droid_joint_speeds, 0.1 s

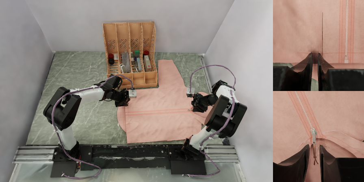R joints -30 95 59 -62 -31 -103, 250 -381 55, 18 51 -84, 94 -33 -1, 18. L joints -33 105 59 -14 35 44, 287 22 38, 4 -72 -69, -100 -6 0, 7. Camera -169 -1 947, 52 -3 -86, -1 -100 3

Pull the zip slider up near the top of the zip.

[-0.01, 0.00, 0.01, -0.01, 0.00, -0.01, 0.62, 0.00, 0.00, 0.00, 0.00, 0.00, 0.00, 1.00]
